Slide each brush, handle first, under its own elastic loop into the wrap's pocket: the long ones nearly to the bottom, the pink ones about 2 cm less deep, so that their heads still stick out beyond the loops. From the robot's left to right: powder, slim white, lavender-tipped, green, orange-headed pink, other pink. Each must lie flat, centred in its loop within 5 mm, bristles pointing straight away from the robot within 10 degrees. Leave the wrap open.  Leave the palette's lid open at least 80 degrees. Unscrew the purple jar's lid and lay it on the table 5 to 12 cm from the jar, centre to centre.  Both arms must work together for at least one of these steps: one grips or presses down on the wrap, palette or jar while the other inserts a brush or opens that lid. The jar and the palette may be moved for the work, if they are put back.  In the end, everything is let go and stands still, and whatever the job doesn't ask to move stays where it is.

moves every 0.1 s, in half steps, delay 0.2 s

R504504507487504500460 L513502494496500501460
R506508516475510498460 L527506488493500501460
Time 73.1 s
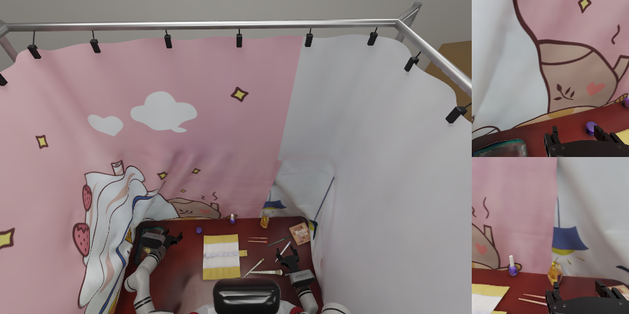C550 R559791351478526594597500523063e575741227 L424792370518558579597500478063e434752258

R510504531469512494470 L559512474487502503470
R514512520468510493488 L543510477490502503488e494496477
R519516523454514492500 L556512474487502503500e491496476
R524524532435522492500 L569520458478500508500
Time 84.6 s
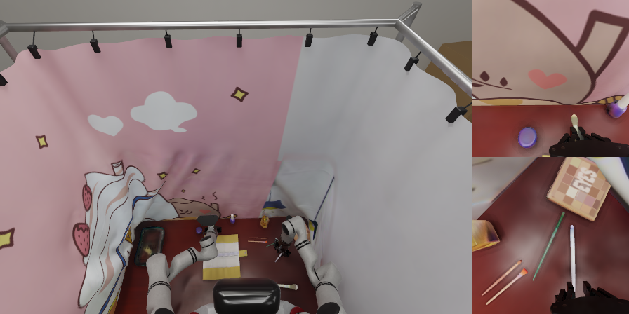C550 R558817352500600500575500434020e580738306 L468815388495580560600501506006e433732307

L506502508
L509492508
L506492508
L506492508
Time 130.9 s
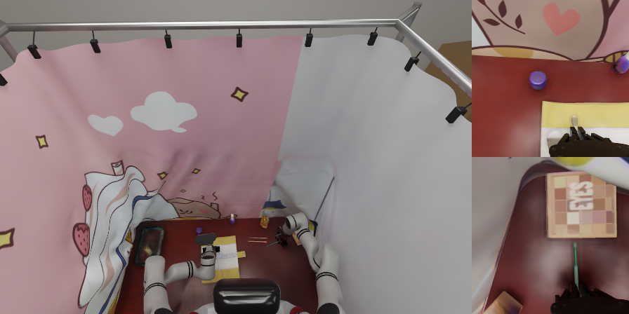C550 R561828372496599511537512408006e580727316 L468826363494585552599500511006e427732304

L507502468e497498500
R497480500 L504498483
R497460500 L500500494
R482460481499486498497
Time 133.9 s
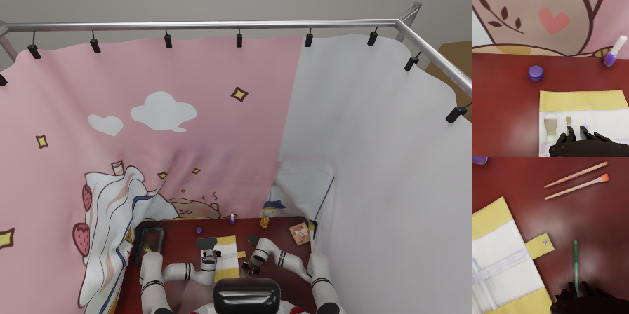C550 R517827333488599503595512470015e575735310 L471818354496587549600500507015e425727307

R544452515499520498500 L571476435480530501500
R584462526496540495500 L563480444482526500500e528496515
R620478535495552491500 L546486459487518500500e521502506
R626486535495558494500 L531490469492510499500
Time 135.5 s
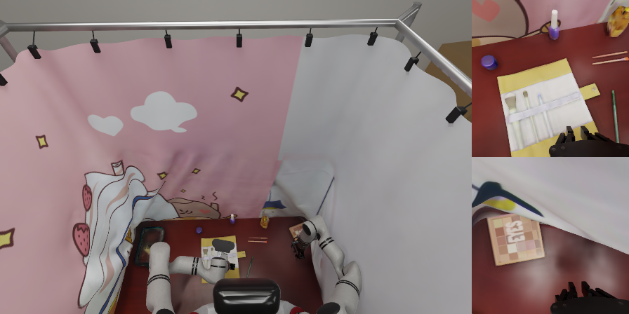C550 R578813351500600500521500402015e603726305 L490810336506595530598501480017e433722314

hold
L518504500502502499500
L536508499503504497500
L570516496507508496500
L593522495510510497500
L604522491512514495500
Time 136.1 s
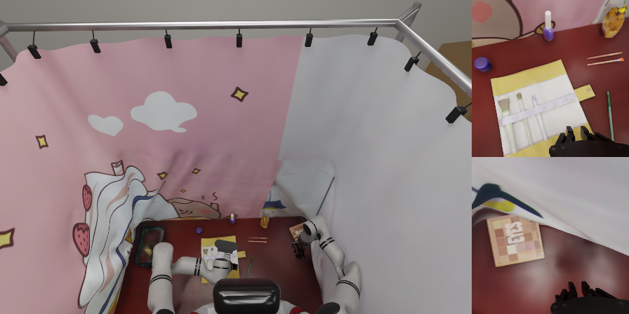C550 R578813351500600500521500402015e603726305 L494811337507594532598500478017e437724314

L600520492512514495500
L573514494507510496500
L551510496506506498500
L523506499
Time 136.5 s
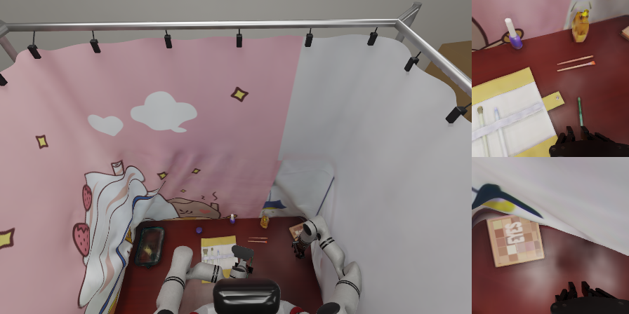C550 R578813351500600500521500402015e603726305 L513815336512591539596500471017e451729312

L510502497
hold
hold
L503508513
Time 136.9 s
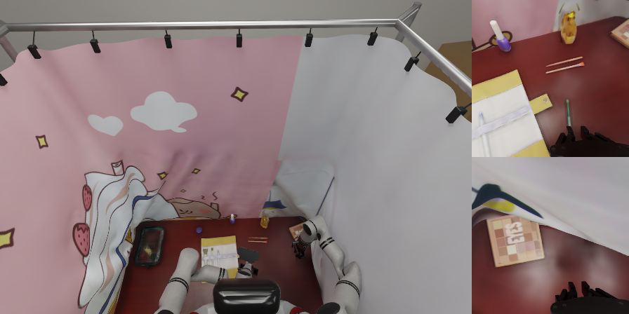C550 R578813351500600500521500402015e603726305 L518816336513591540595500469017e456730311

L506518526
L512528539
L519532547
L515528537499498498500
L512524524e524490503
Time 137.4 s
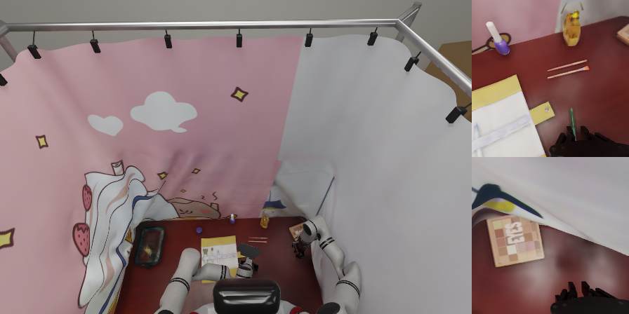C550 R578813351500600500521500402015e603726305 L519821343513590541595501469017e458730311

L509520511e519490505
L504516505
L503514497500500500492
L502510496500500500492
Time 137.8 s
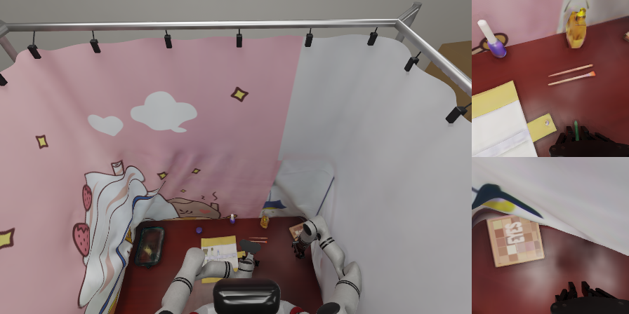C550 R578813351500600500521500402015e603726305 L521826348513590541595500470017e461729311

L502506499500500500495
L500506500
L502504499499500498491
L500502497499500498491
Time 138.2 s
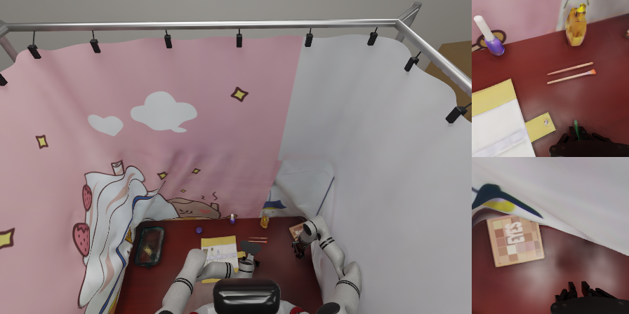C550 R578813351500600500521500402015e603726305 L521827347513590541595500470009e462729311

Le504492505
Le505492506
hold
hold
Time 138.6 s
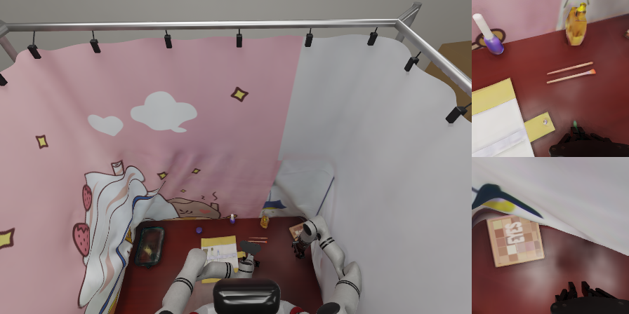C550 R578813351500600500521500402015e603726305 L521828347513590540595499470004e462729311

hold
R482500507501502502500 L500480500
R466502515503504500500 L500456500
R430504535507506502500 L482442523503494500497
R405508546510510502500 L462440542506488500497
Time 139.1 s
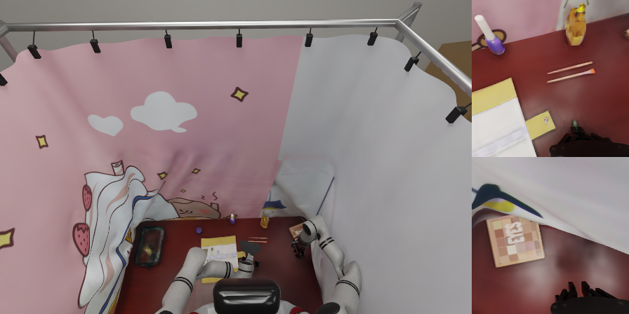C550 R577813351500600501519501402015e601726306 L521825347513591540595500470004e461727312

R384508555511510501500 L434460571510480499497
R377508556511510501500 L420482588512476498497
R371506558514510501500 L408492596513474500497
R374508556514510501500 L411492593512474498497
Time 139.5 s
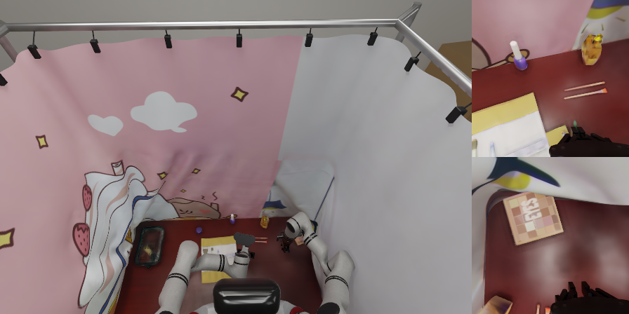C550 R559814361500600507510507401015e589727312 L512816357509589545598500479004e455723316

R383508551513508503500 L413490592512474498497
R392506546510508502500 L411490593512474498497
R422502532507506502500 L417494585512474498497
R444498521506502500500 L423496580512476498497
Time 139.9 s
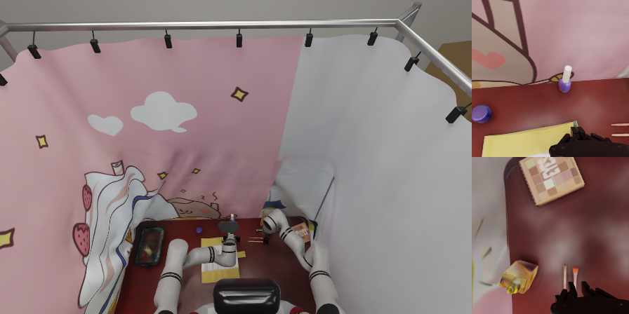C550 R537816373501599516500516401015e570726318 L493814376500585553600501498004e447722317

R478500508 L460518546506486498497
R486498502 L487536519e516528484
R496500498 L510528497e512524487
L507510496
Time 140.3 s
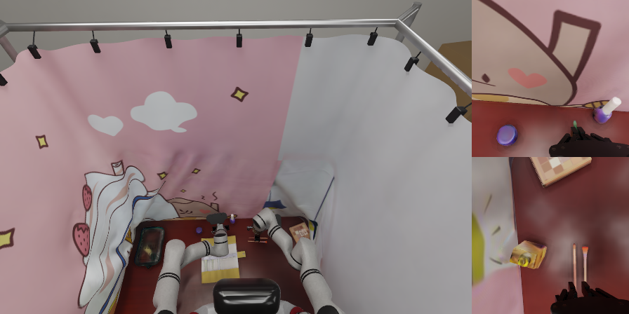C550 R528817377501598519498519402015e559723320 L480816389493581558599500512004e445722316

L504498502
hold
L504500502
hold
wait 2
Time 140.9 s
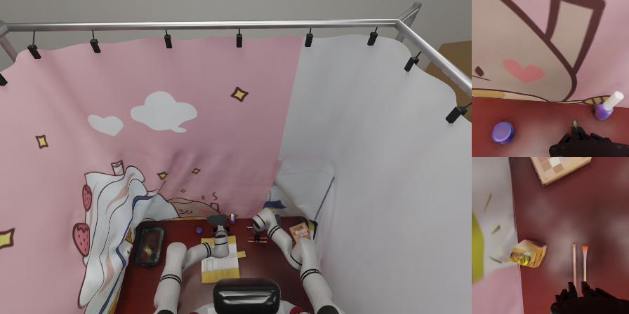C550 R528817376501598519498519402015e559723320 L480819389493582557599500512004e446725315

hold
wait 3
R514516501 L502510499
R528530502 L500522497
R538540502 L503518482
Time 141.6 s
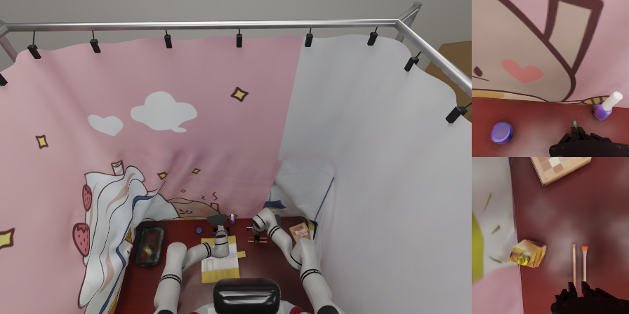C550 R528817377501598519498519402015e559724320 L481819389494581558599499512004e447725315

R534540503500502500500 L501510467
R518534500 L502506465
R504526499 L494506468497500503497
R496516501500500503494 L496510470491500502497
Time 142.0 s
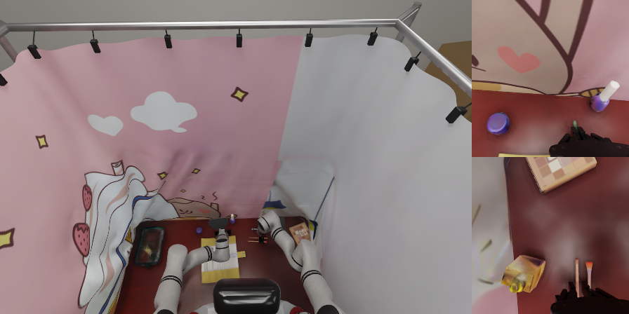C550 R535824377501598519498519402015e560725319 L482821385495582558599499511004e447727313

R494508502501500502494 L497516469487500500497
R497506503 L499514467489500499497
R498506501 L500512469492500499497
R498504501500500500492 L499510467492498499497
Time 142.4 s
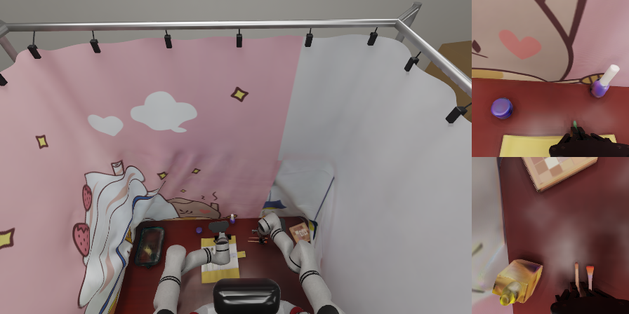C550 R535828377501598519497519402009e558726318 L483824378494585553599500511004e445728313

R500504500500500500492 L497510466492498499497
L500510466494500500497
L497508466496500501497
R500480500 L497506466
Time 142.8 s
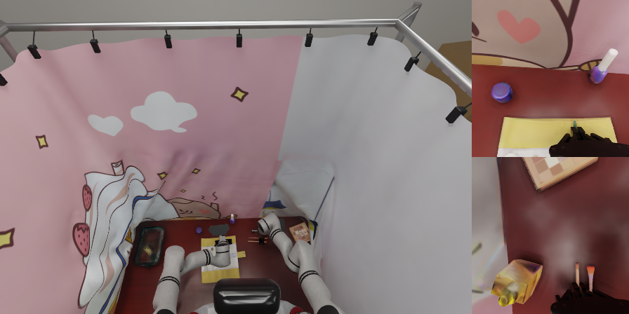C550 R535828377501598519497519402004e557726318 L484826372495588548599499511004e444728312

R500460500 L499504467497500500497
R502460475500482500497 L497504466
R497470447500462500497e586516490 L496502467
R496490414499446498497e587522479 L496502467
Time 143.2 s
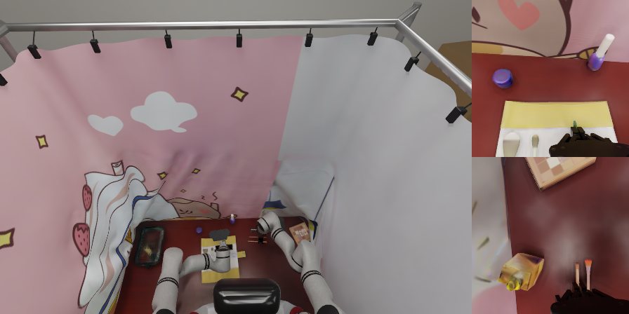C550 R532823376499598520501520402004e562727318 L485826365496589546599499511004e442729311

R493498401499436498497 L497502469
R490504398499436498497 L496502480
R488504405499440498497 L496502493
R493502433499456498497
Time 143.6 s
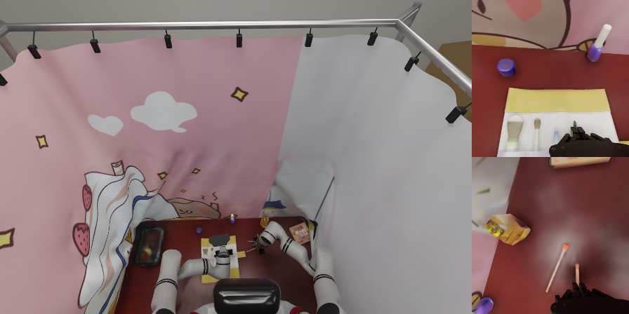C550 R528820358491598518541520411004e578731314 L485827359496589546599499511004e441731310

R497500456499472498497
R503500482502488499497
R503500495
R505500503
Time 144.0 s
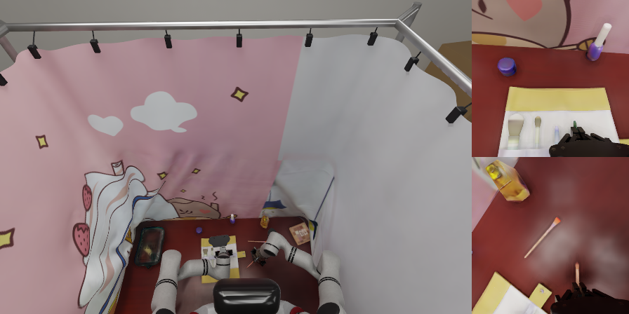C550 R526820345487598514565519427004e584733311 L485827358496589546599499511004e441731310

R504500502
R504500502
R504500502
hold
hold
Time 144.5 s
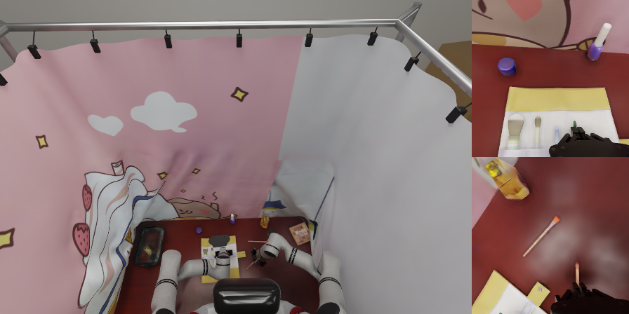C550 R526820345487598515566519427004e584733310 L485827358496589546599499511004e441731310

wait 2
R500518500 L499496498500498500514
R501536502 L499494498500498500509
R499538498 L501494502500500500505
R495530497 L495496504
R495512497498498501514 L498476504
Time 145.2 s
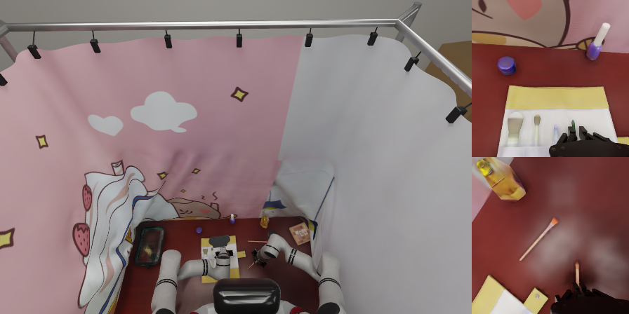C550 R527825346488598515565519427004e584734309 L485826358496589546599499511011e440731310

R496496498498498501512 L500454506
R496492501500500500509 L510440481496514501507
R498496501 L516436450490526501507
R498474501 L519446429484532500500
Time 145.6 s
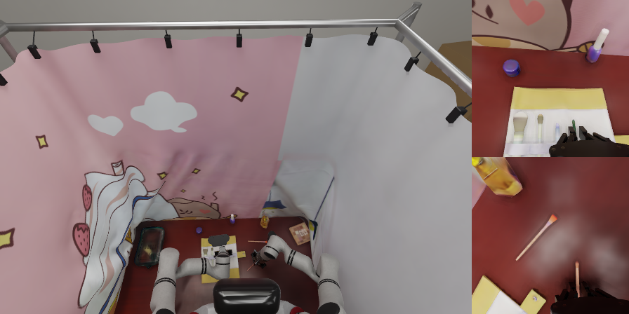C550 R527827345487598514566519427014e583735309 L484821356496590544600500509012e438728311

R500452500 L518458419483536501500
R542450509496512498500 L517472439487528500500
R586460512492524496500 L512480461492520499500e486494499
R622476515489532493500 L505488488497510500500e492502496
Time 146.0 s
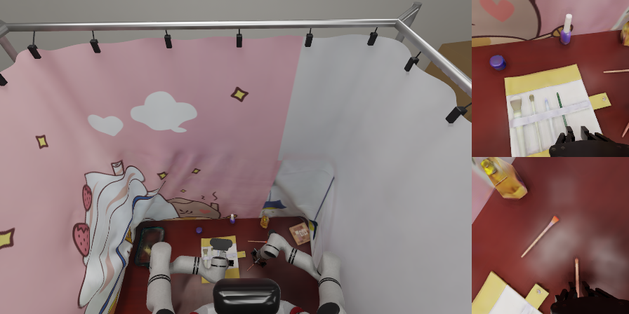C550 R528821345487598514565519426015e585733310 L488812340504594533599501486017e433722314

R631484513488536492500 L506494500
R634488513488538492500e549486480 L504496507
R631486513486538493500e544486481 L505496506
R621490508486534493500 L505496506
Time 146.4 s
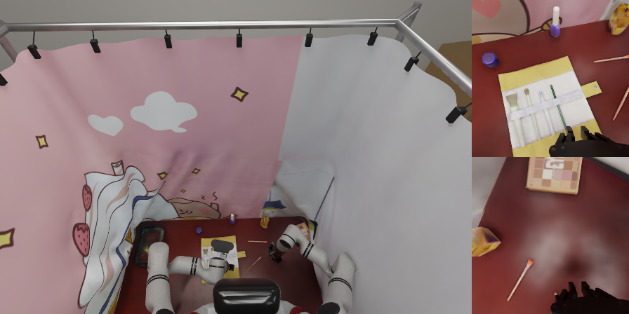C550 R551815348494599508547510412015e596728308 L488810336506595529598500480017e432722314

R608488511491530495500 L505496506
R575490508495522497500 L504496505
R549494503495514497500 L503498503
R518498500497506500500
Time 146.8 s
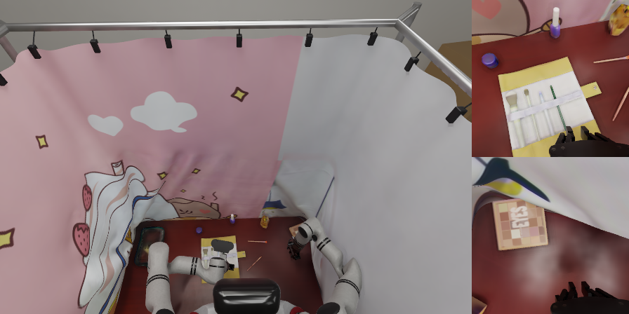C550 R574813350499600502525502403015e603724306 L489810336506595530598500480017e432722314

R505498503
R497498503
hold
hold
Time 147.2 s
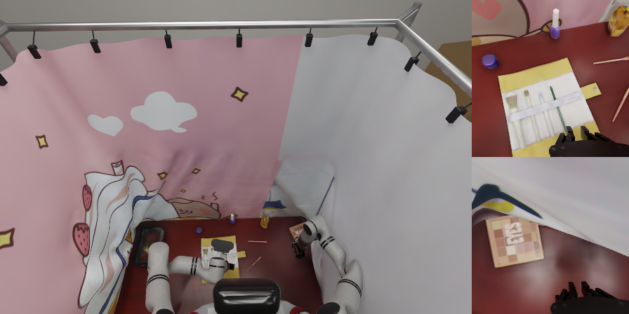C550 R578813351500600500521500402015e604723305 L489810336506595530598500480017e432722314

L520504502502512499500
L538508502505524496500
L569516502506542495500
L591522502509556495500
L603522502510558494500
L599522500510558494500e533516499
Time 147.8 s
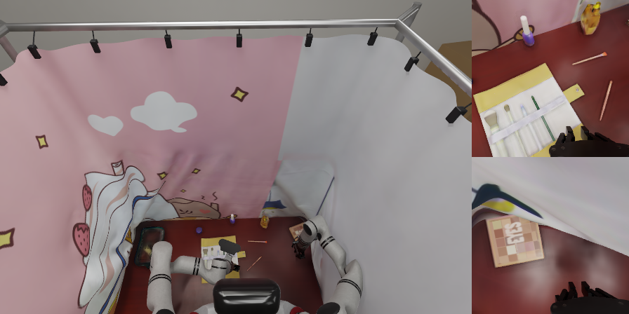C550 R578813351500600500521500402015e604723305 L499812337515594531590499457017e435722315

L574516501508542494500e522518495
L548512499503524495500
L518508500500512500500
L505502496
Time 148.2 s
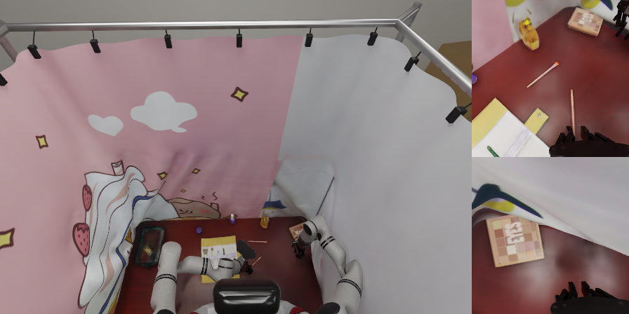C550 R578813351500600500521500402015e604723305 L517816338530591529569500428017e441724315

hold
hold
hold
L509506511
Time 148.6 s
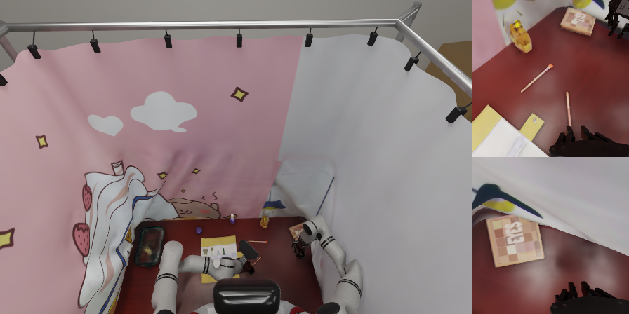C550 R578813351500600500521500402015e604723305 L519816337532591528566500425017e443723316

L521512522
L540516532
L549522537500498497500
L555522540e560510494
L555524537
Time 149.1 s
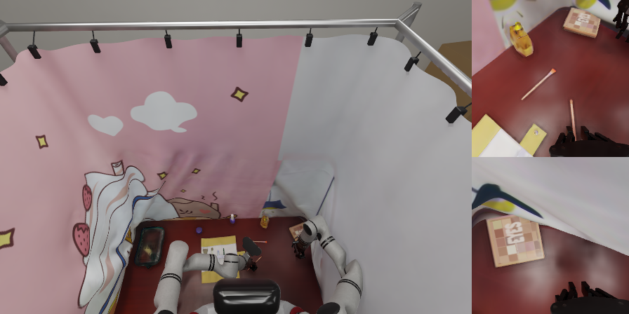C550 R578813351500600500521500402015e604723306 L523819343531591529567501426017e448724316

L546520530
L536518522
L522518510
L511518501
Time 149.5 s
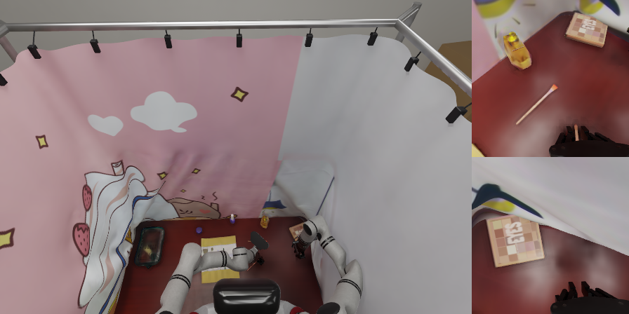C550 R578813351500600500521500402015e604723306 L532824351531590529567500426017e459725314

L503514497500500500491
L500510497500498500491e510494502
L500508497498500501495e508492504
hold
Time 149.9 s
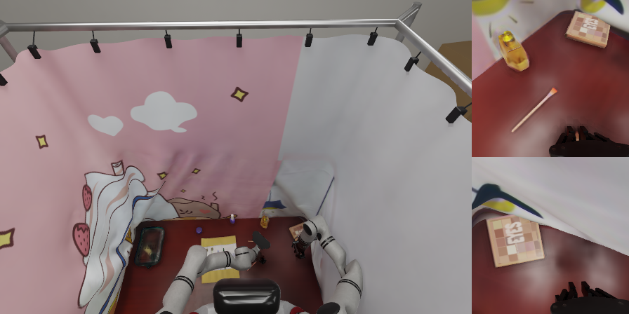C550 R578813351500600500521500402015e604723306 L534827352531590529568500426012e464726313

L500502500500498500492
L500502500500498500492
hold
hold
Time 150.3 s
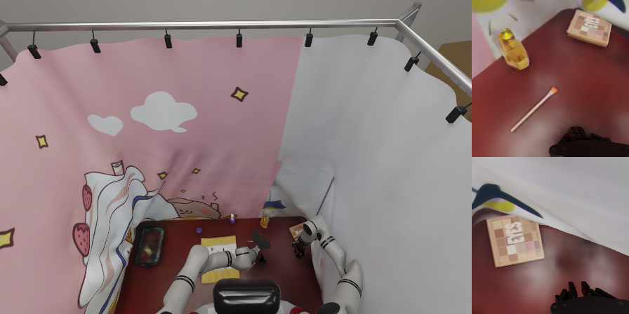C550 R578813351500600500521500402015e604723306 L535827352531591529568500427004e465725313

hold
hold
R480500498499504508500 L499482498
R462502498500510516500 L499462498
R427506494502520530500 L487444519504494499497
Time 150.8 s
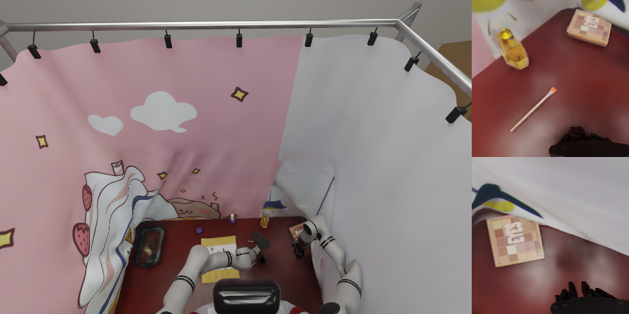C550 R578812351499600500520500402015e604724305 L535827351531591528568500427004e464725314

R397506490502526543500 L470438533506484498496
R378506488501530551500 L438458557509462498497
R369508487501532554500 L416480574513444497497
R366508487501534557500 L404492578514442498497
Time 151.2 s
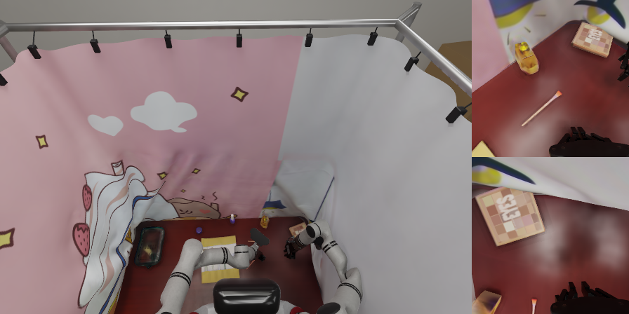C550 R561813351475597504505505400015e604729300 L531817355529590533576500434004e459721317

R366506487501534557500 L408492574513442497497
R366510493501532551500 L406492574513440497497
R365512498501530548500 L406494574513442497497
R377522515500518528500 L418500564510448497497
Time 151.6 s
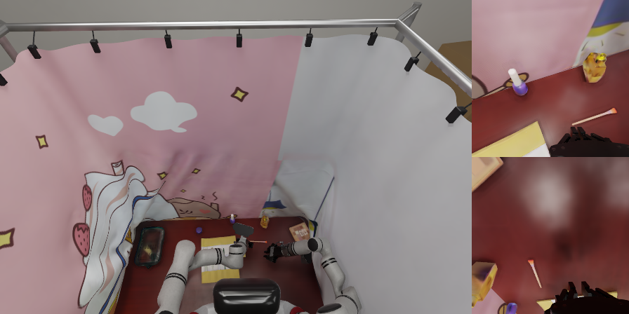C550 R535814350442580516479504402015e600740288 L511815370512586550596501474004e454723316

R388532526498506510500 L428504558510450497497
R414532525 L463520531506472498497
R442538515 L495534509
R473534505 L507524499
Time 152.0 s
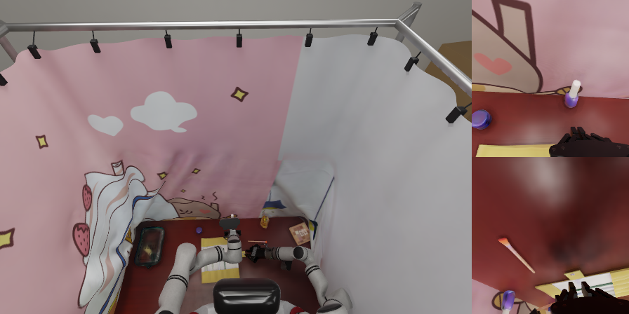C550 R512819354432570523468500405015e587748286 L494816383494581558599500511004e456726314

R484522503 L502506499
R494512500
R494502500e505496506 Le501490507
R497502497e508496504 L498498504e501490507
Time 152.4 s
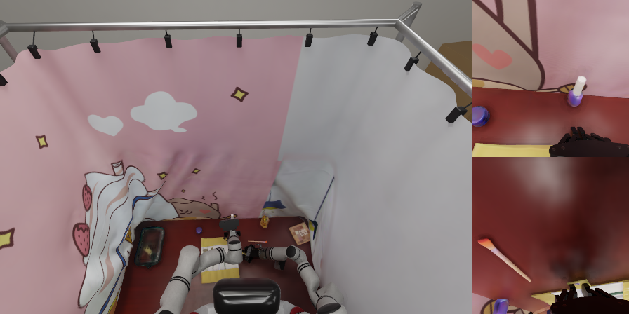C550 R507825355432570523469501405015e581748290 L495820383493581558599500512004e458728313

L502496506
hold
hold
hold
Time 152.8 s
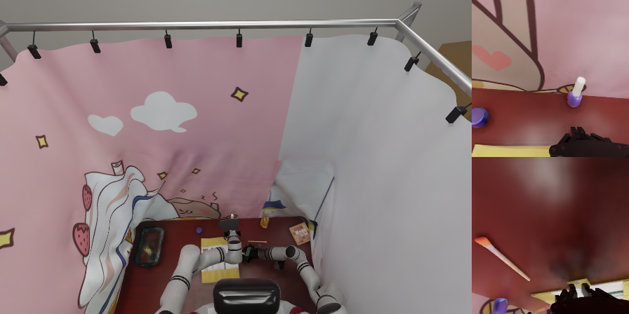C550 R507825355432569523469500405015e581748290 L495819383494581558599500512004e458727313

L499512498
L499522498
L504518483
L507510471
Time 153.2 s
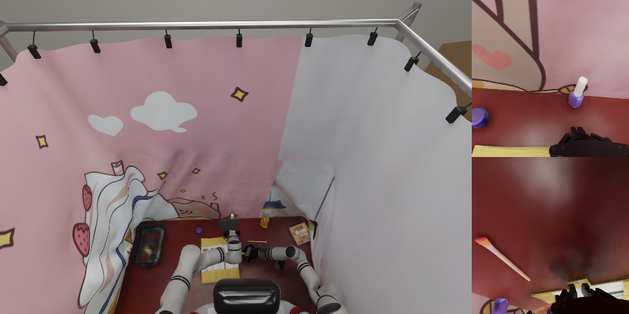C550 R507825355432569523469500405015e581748290 L494821384493581558599500512004e458727313

L506510466494502500497
Re515492508 L501512467490502501497
Re516492510 L498512470487500500497e499488508
L503514469486498499497e501486510
